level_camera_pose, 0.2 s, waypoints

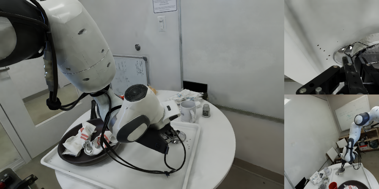R 46 510 581, 29 87 40, -80 -1 60, 12. Camera 585, -7 45 89, 99 14 0
R512627395529587540420499560012

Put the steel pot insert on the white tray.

R503626378528588540418500557000
